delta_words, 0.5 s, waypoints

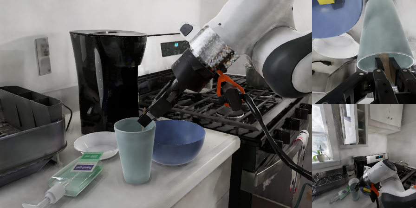R -23 192 534, -67 73 12, -16 1 -99, 16. Camera 334, 0 29 96, 100 2 0

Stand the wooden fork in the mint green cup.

R left 5 up 3 near 4 ccw 1 close 16
